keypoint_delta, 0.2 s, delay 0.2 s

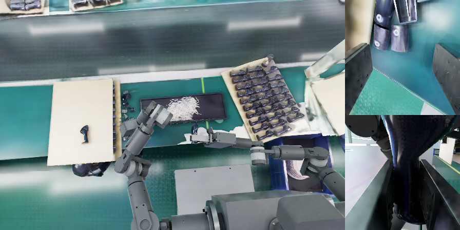R 95 945 161, -98 -19 6, -19 98 1, 17. L -199 1097 207, -38 91 -19, 82 42 37, 50. Camera 1139, 0 96 27, 100 0 0

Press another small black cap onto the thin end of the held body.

R500500500497517500503484500 L495501498495497496507503501
